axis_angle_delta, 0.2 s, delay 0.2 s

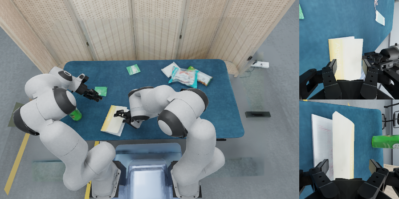R 338 186 74, 6 79 -61, 17 60 78, 80. L 454 330 142, -23 -72 -65, -17 -63 76, 51. Camera -106 -22 1211, 46 0 -89, 0 -100 0

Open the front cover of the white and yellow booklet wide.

right position: 0.0 0.4 1.3; rotation: -0.45 0.76 0.48 0.3
left position: 0.2 -0.4 0.2; rotation: -0.92 -0.36 -0.18 0.3; gripper: 5.2
